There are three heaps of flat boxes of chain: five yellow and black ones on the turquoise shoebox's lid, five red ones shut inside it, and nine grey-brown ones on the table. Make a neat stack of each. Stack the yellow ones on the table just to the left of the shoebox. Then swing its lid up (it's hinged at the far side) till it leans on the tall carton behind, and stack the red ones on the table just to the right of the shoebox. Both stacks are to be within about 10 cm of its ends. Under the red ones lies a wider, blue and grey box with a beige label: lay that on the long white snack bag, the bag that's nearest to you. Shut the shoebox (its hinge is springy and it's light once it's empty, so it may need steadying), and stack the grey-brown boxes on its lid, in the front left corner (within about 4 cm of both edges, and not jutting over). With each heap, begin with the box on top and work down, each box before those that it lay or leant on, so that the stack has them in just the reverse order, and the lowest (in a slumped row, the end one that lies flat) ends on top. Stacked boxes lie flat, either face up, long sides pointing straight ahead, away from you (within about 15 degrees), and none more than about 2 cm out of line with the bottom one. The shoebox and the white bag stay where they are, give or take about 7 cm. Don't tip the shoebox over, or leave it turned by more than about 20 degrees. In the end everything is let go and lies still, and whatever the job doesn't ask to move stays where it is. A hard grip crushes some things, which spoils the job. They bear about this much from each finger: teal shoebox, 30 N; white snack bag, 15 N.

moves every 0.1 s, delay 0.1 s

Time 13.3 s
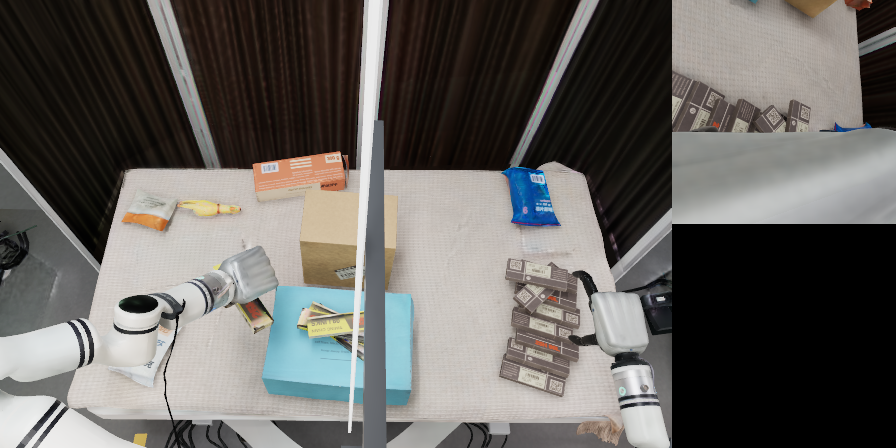C561 R604745345451571550502444583106e619679262 L449743349475597500582521552040e393648286

L483525479502512495490
L487529482502512495490
L489532483501513495490
L492534486501513495490
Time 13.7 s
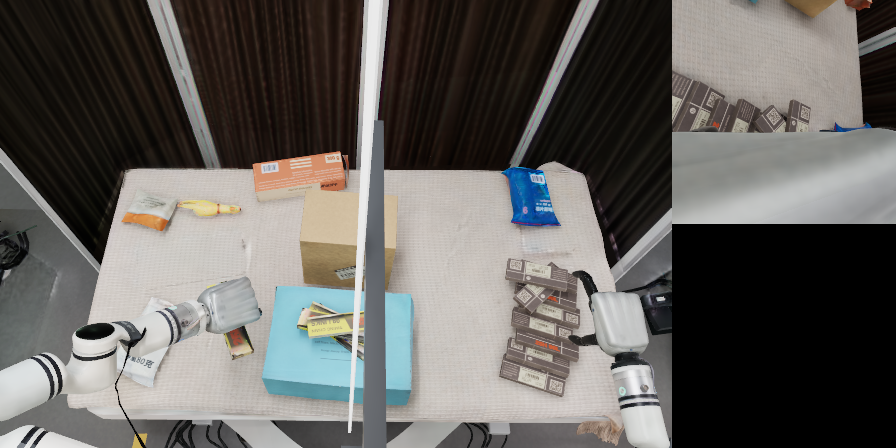C561 R604745345451571550502444583106e619679262 L444752343480598507591515539040e386657278

L494534488501513495490
L497535490501513495490e496540498
L498536491502513495490e499543500
L499536494503514496490
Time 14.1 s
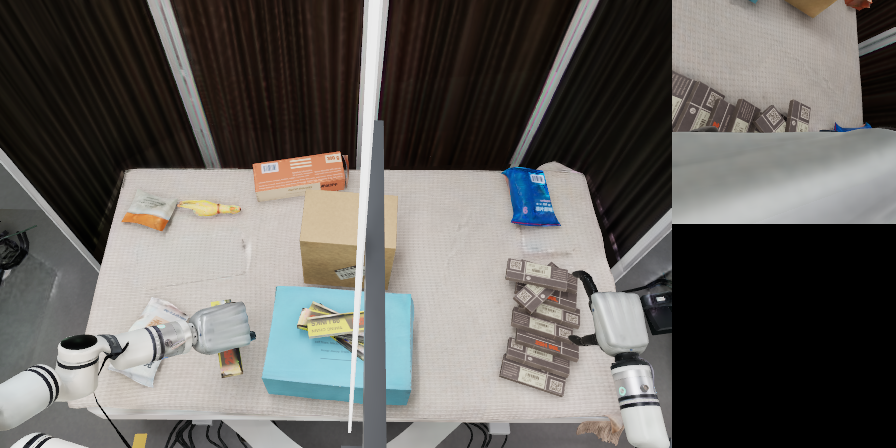C561 R604745345451571550502444583106e619679262 L440768339489598513598508520040e385673278

L500536494501513495490
L503533496501513495490
L504529497501512495490
L505522498501509496490
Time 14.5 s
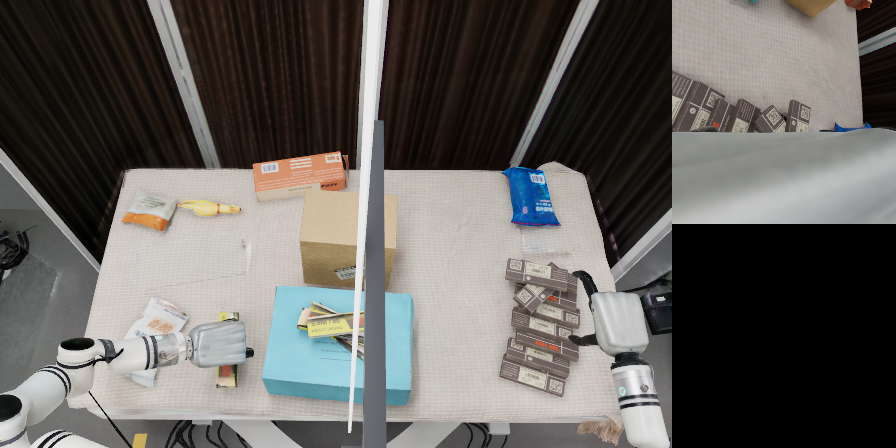C561 R604745345451571550502444583106e619679262 L439782338497599517600503503040e388688282

L505517498500506498490
L504515498500504498490
L502513499
L501509498
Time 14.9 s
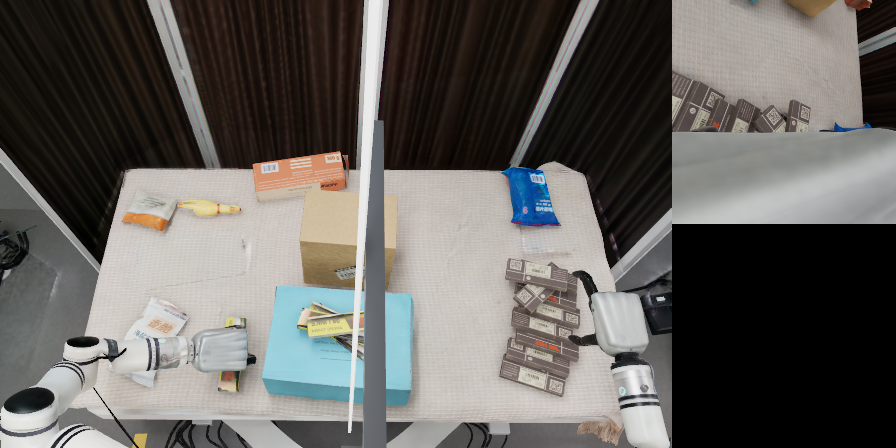C561 R604745345451571550502444583106e619679262 L440789338500598517600501497040e392696286

L502506499
L501507499
L501507499
L500507499
